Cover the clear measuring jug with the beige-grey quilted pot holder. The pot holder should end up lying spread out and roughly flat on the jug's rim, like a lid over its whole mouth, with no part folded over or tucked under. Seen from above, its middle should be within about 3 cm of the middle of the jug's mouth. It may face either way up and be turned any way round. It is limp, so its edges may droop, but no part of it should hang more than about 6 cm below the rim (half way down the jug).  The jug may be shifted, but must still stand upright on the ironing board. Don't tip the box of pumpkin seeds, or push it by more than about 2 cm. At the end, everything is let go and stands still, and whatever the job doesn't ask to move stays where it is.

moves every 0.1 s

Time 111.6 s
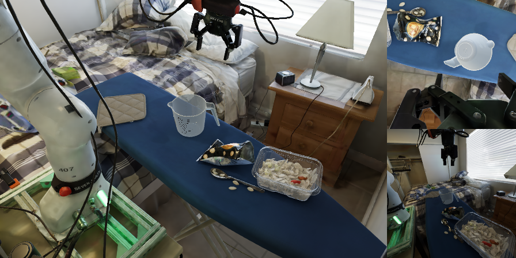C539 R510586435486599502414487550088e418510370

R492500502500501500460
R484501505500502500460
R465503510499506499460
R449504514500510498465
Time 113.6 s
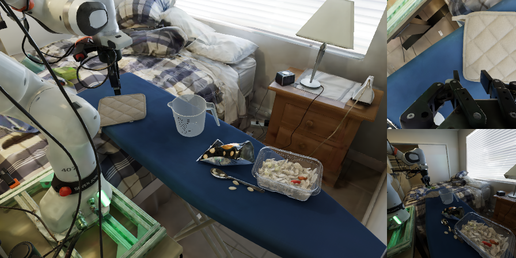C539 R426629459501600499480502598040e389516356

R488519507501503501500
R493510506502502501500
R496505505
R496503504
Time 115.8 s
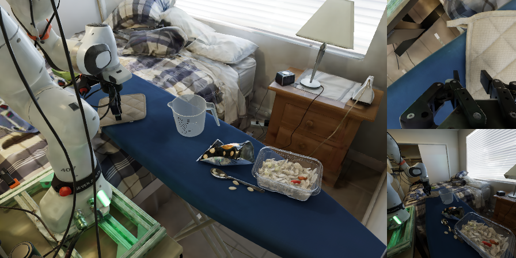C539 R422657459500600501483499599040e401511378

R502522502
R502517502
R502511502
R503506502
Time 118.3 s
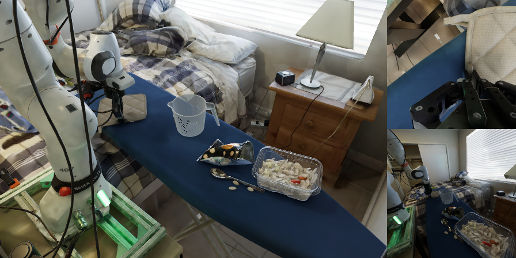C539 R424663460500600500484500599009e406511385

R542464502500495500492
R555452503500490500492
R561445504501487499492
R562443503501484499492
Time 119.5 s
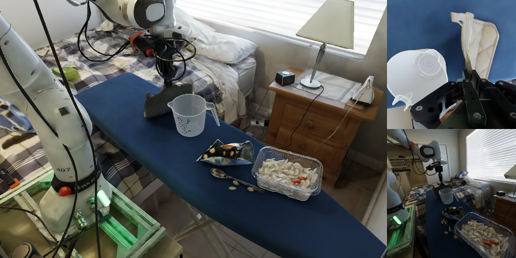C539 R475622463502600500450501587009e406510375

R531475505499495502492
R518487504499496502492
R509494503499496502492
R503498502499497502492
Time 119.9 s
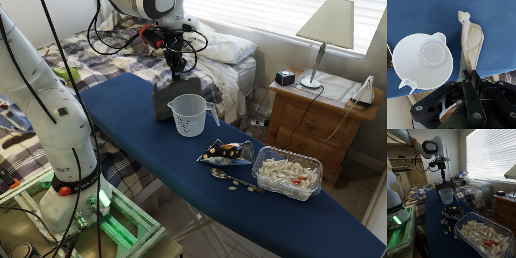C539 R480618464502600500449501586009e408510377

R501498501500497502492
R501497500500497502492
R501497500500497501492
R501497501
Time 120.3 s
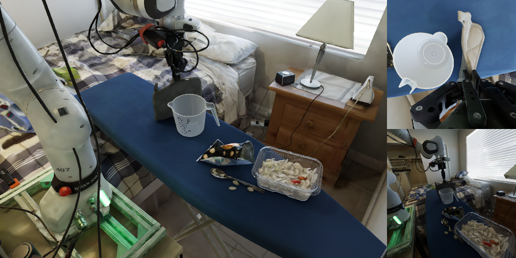C539 R481618464501600500448501585009e409510377

R500498501
R499499502
R498500501
R498501501
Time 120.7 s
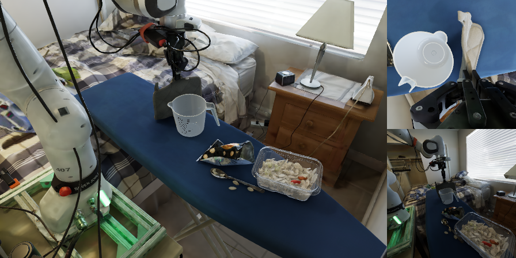C539 R481617464500600500446500584009e409510377

hold
hold
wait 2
R500491498
R501482497
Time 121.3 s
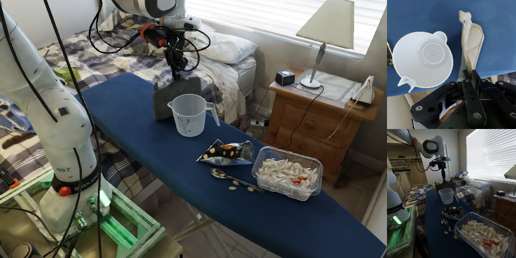C539 R481617464500600500446500584009e409510377

R502463495
R502448493
R501437492
R500433492
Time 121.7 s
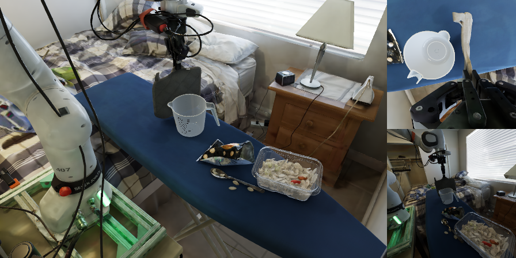C539 R482604463499600499447500585009e407510374

R505441483
R511450475
R519469464
R526485456
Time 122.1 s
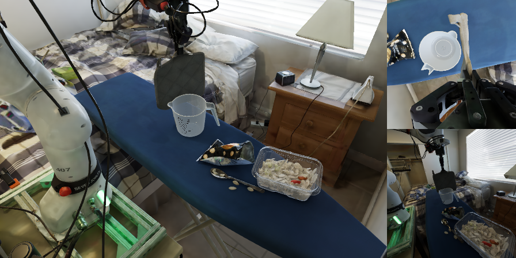C539 R486590456499600500447500585009e404511370

R529501451
R529512449
R526523450
R524529452
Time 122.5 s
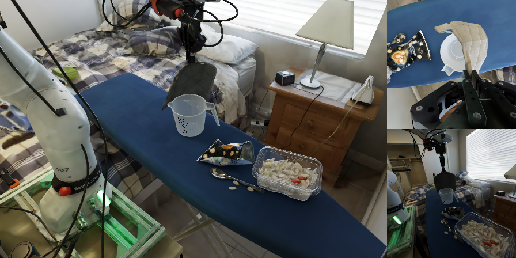C539 R495593442497600499447500585009e404511368

R523535458
R521538461501499497492
R519542467501499497492
R517544471501499496492
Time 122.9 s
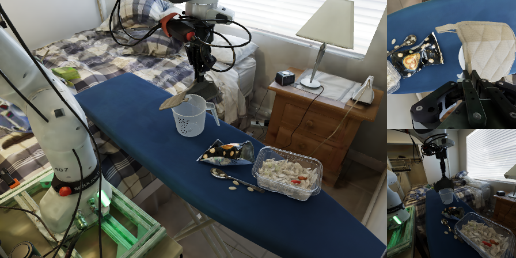C539 R501604430497600499447499585009e404511368

R516546477501499496492
R514548480501499497492
R512546485501500497492
R510544488501500497492
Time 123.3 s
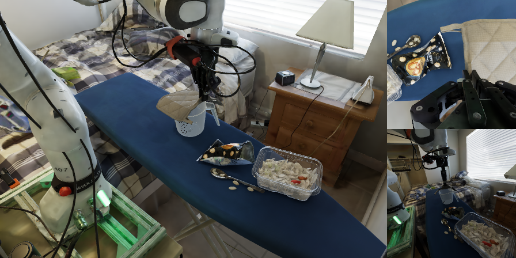C539 R504617424497600499447499585009e408510369

R508540492501500497492
R507536494501499497492
R506530496501499497492
R505526497501499497492
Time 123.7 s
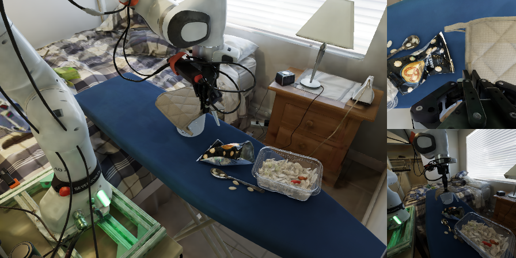C539 R505627423497600499447499585009e412510371

R504517497501500497492
R504510497501500497492
R504505498501500497492
R504503498501500497492
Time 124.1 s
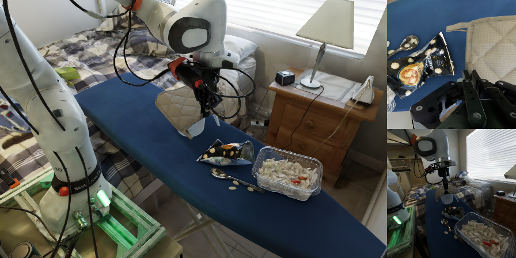C539 R505629423497600499447499585009e413510372

R504503498501500497492
R504503498501500497492
R502502498
R501502498
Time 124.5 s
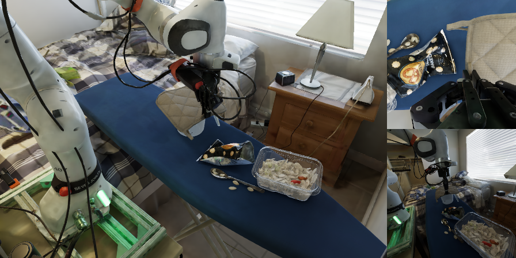C539 R506630422499600500447500585009e413510372

hold
hold
R498498501
R498498501
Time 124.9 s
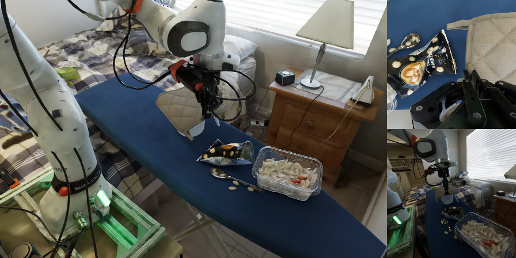C539 R507631422500600500447500585009e413510373

R498498501
R499498500
R499498500
R499498500
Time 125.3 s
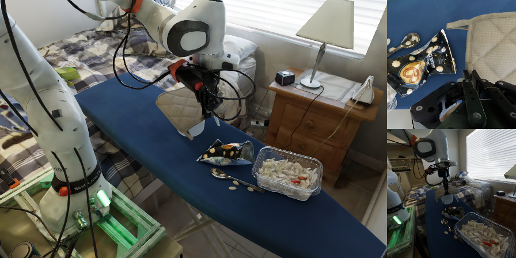C539 R507630423500600500447500585009e413510373

hold
hold
hold
hold
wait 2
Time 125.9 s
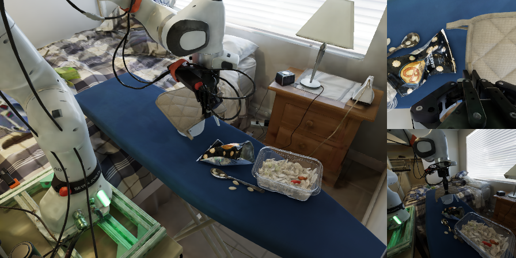C539 R506630423500600500447500585009e413510372

R499500500500500500514
R499500500500500500514
R500500499500500500514
R500499499500500500505
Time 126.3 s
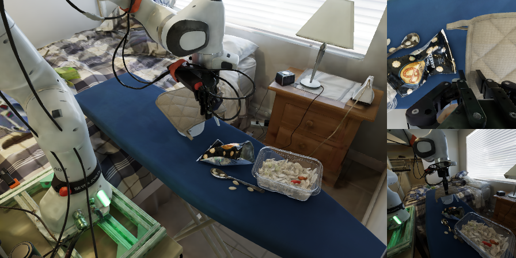C539 R506630422500600500447500585023e412510372

R502491496
R503484494
R504467493500500500540
R504452493499500501540
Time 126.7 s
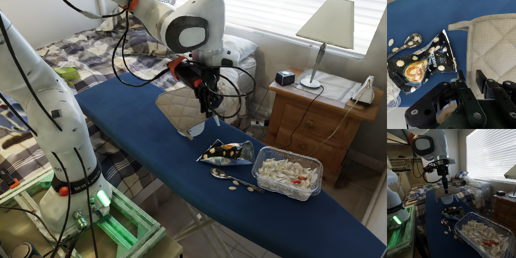C539 R506628422501600500447500585026e411510371

R504435495499499501540
R504424497500499501540
R503426498500499500540
R502432499500499500535
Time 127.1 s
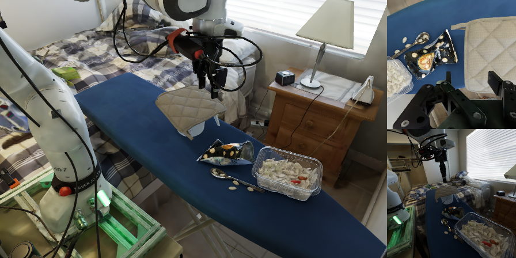C539 R507605420501600501448500585067e403511366

R502450500499498501526
R502464501499498502516
R503481502499498502508
R503491503499498502500
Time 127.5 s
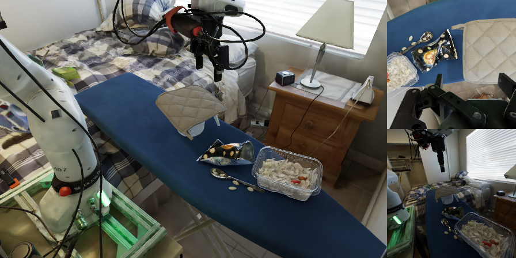C539 R507595420502600501448500585088e400512364

R503497503499498502500
R503499503499498502500
R503499503499498502500
R503499503499498502500
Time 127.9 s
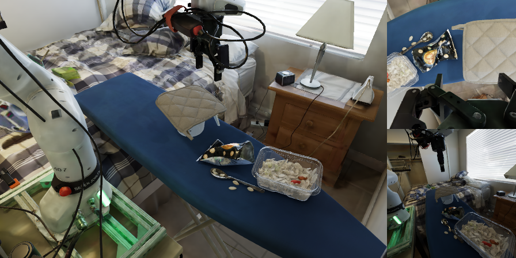C539 R507594420501600501448500585088e400512364

R503499503
R504500503
R503501502
R502501501
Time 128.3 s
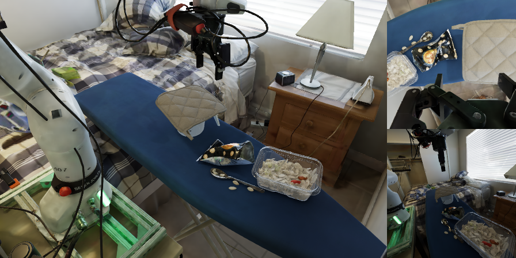C539 R507594420500600500447500585088e401511365

hold
hold
hold
hold
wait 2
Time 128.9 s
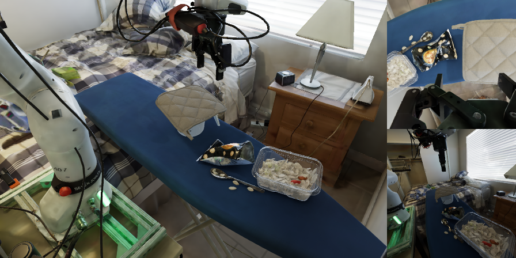C539 R508594420500600500447500585088e402511366

hold
hold
hold
hold
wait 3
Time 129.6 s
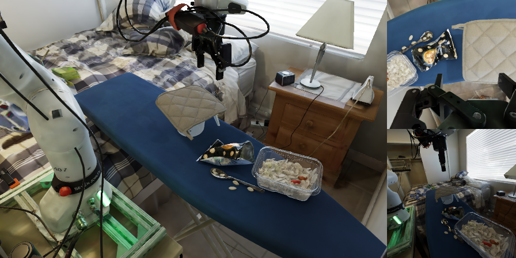C539 R508594420500600500447500585088e402511365

hold
hold
hold
hold
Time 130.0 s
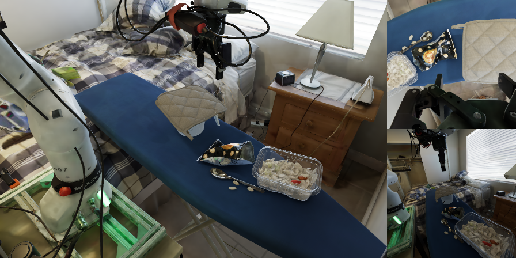C539 R508593420500600500447500585088e402511365

done
